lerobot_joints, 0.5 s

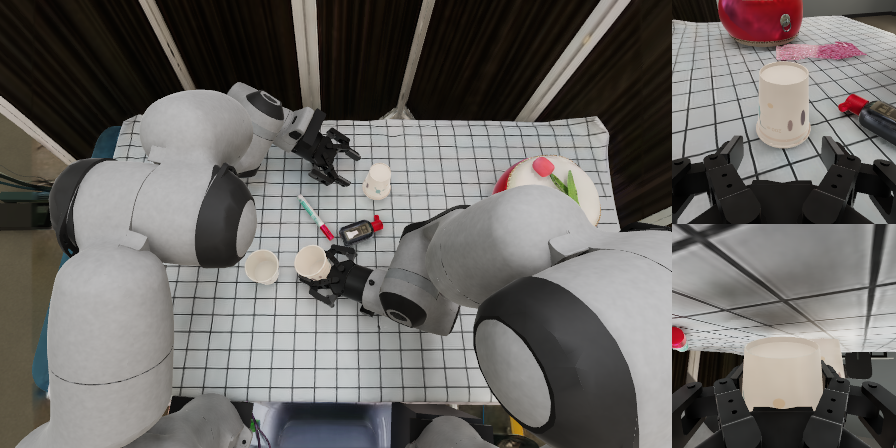R joints 7 25 16 -152 132 120 -46, 356 73 42, 32 87 -37, -94 34 -1, 56. L joints -6 53 3 -88 -66 103 95, 612 0 47, -23 -86 -46, -97 26 0, 70. Camera 158 8 853, 35 2 -94, 9 -100 1
{"right_j1.pos": 7.5, "right_j2.pos": 24.6, "right_j3.pos": 15.8, "right_j4.pos": -151.6, "right_j5.pos": 132.2, "right_j6.pos": 119.5, "right_j7.pos": -46.4, "right_grip.pos": 66, "left_j1.pos": -6.2, "left_j2.pos": 52.5, "left_j3.pos": 2.6, "left_j4.pos": -87.7, "left_j5.pos": -66.1, "left_j6.pos": 102.9, "left_j7.pos": 95.0, "left_grip.pos": 82}

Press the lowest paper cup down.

{"right_j1.pos": 7.4, "right_j2.pos": 25.6, "right_j3.pos": 15.8, "right_j4.pos": -151.2, "right_j5.pos": 132.1, "right_j6.pos": 119.4, "right_j7.pos": -46.8, "right_grip.pos": 65, "left_j1.pos": -6.3, "left_j2.pos": 52.5, "left_j3.pos": 2.6, "left_j4.pos": -87.7, "left_j5.pos": -66.1, "left_j6.pos": 103.2, "left_j7.pos": 95.0, "left_grip.pos": 82}
